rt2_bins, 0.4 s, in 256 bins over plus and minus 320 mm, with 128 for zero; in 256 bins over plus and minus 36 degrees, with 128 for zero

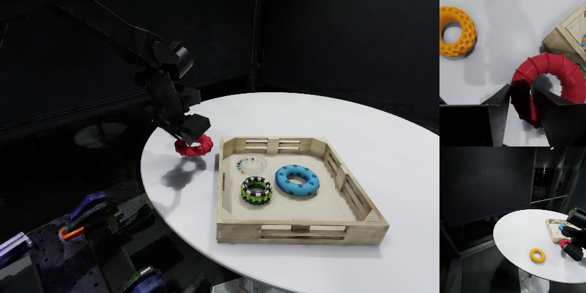R 434 135 59, 33 2 -94, 10 -100 1, 25. Camera 132 -323 367, 58 62 -52, 73 -68 -1

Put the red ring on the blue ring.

0 137 121 140 128 128 124 224
